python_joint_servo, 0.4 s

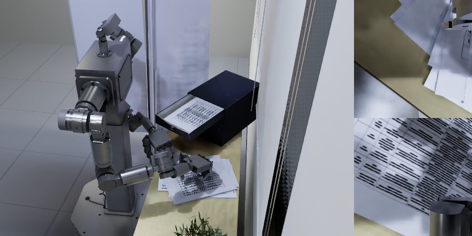R joints -93 97 -113 97 43 -40 126, 429 -155 66, -25 6 -97, -91 -36 21, 94, tips -59 -42 149, -89 -150 147, -65 -169 144, -6 -90 64. L joints -54 -111 -80 80 -96 -46 -30, 246 -14 26, -10 -5 -99, 88 -46 -7, 95, tips -60 62 142, -80 167 130, -60 197 128, -11 105 32. Camera 491 -1561 1374, -8 82 -56, 99 10 0
right.servo_j([-1.616, 1.695, -1.967, 1.692, 0.748, -0.703, 2.205])
right.gripper.move(0.094)
right.move_thumb(-0.059, -0.042, 0.149)
right.move_index(-0.089, -0.150, 0.147)
right.move_middle(-0.065, -0.169, 0.144)
right.move_ring(-0.006, -0.090, 0.064)
left.servo_j([-0.943, -1.931, -1.392, 1.397, -1.671, -0.800, -0.522])
left.gripper.move(0.095)
left.move_thumb(-0.060, 0.062, 0.142)
left.move_index(-0.080, 0.167, 0.130)
left.move_middle(-0.060, 0.197, 0.128)
left.move_ring(-0.011, 0.105, 0.032)

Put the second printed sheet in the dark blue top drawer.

right.servo_j([-1.571, 1.701, -1.967, 1.575, 0.813, -0.642, 2.133])
right.gripper.move(0.096)
right.move_middle(-0.064, -0.168, 0.144)
left.gripper.move(0.096)
